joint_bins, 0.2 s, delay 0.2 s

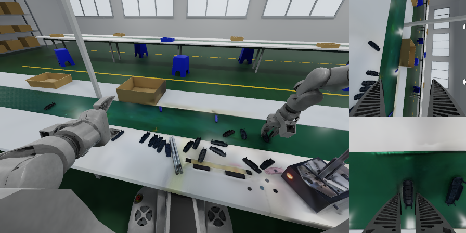R joints 22 -54 -145 -65 -47 37 12, 353 -492 22, 33 -7 -94, 22 97 0, 37. L joints 127 -10 -8 -168 -97 10 55, 186 251 278, 94 0 -33, 33 3 94, 119. Base. Camera -236 26 577, 81 1 -59, 1 -100 0

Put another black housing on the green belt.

140 116 129 105 111 134 130 93 128 128 128 128 128 128 128 252 128 128 128
